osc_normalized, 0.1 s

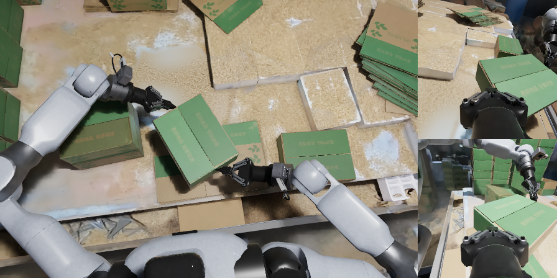R 293 -107 218, 28 87 -41, 96 -26 9, 0. L 528 5 217, -13 -76 -64, -98 -1 21, 0. Camera 112 -58 1208, 28 -4 -96, -13 -99 0

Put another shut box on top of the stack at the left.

[0.013, 0.010, 0.025, 0.003, 0.002, 0.004, 1.00, 0.003, 0.025, 0.028, 0.001, -0.007, 0.017, 1.00]
